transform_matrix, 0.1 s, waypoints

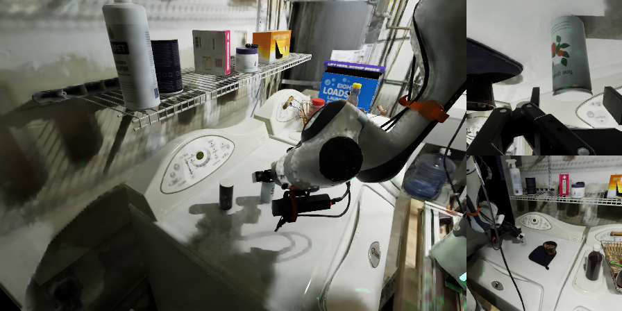R 509 151 95, 54 -50 -68, 68 73 -1, 66. Camera 287 661 505, 49 -69 -53, -80 -59 3
matrix: -0.501 0.680 0.536 0.509 0.456 0.733 -0.505 0.151 -0.736 -0.009 -0.677 0.095; gripper: 0.066

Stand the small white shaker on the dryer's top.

matrix: -0.503 0.682 0.531 0.497 0.458 0.731 -0.506 0.163 -0.733 -0.011 -0.680 0.116
